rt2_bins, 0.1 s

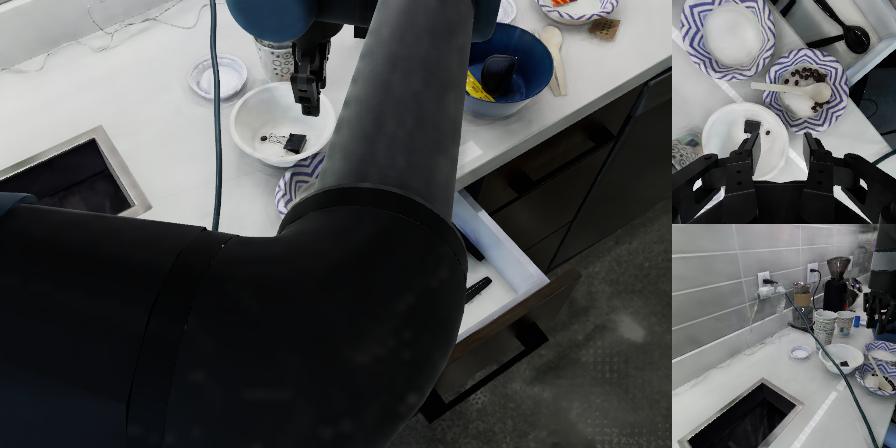R 533 180 192, -1 0 -100, -99 -13 1, 39. Camera -24 -12 811, 52 15 -84, 28 -96 0

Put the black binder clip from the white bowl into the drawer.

0 134 133 120 128 128 123 137
